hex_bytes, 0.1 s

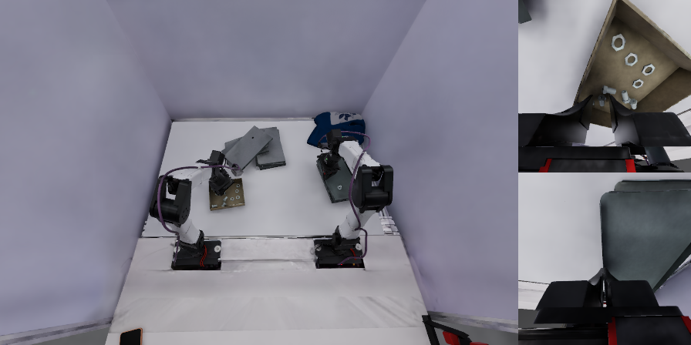R 319 890 488, -7 99 10, 98 5 21, 2. L -194 947 441, 19 97 14, 62 -1 -79, 34. Camera 969, 0 87 50, 100 0 0

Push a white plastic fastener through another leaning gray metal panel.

801806808800800800FFF800800800800800800A0E
